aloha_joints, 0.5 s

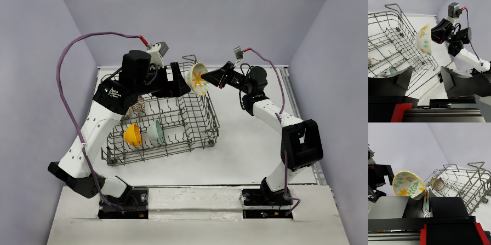R joints 15 96 66 44 -46 48, 405 -38 335, 44 88 18, 74 -25 -62, 5. L joints -33 81 105 -53 11 -29, 287 68 405, 62 -63 -47, -39 -77 51, 82. Camera -172 46 966, 50 0 -87, -1 -100 0
[-0.576, 1.409, 1.841, -0.930, 0.193, -0.506, 1.00, 0.269, 1.675, 1.146, 0.771, -0.800, 0.841, 0.06]

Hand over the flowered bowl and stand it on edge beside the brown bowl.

[-0.572, 1.423, 1.825, -0.900, 0.201, -0.515, 1.00, 0.269, 1.675, 1.146, 0.760, -0.800, 0.838, 0.00]
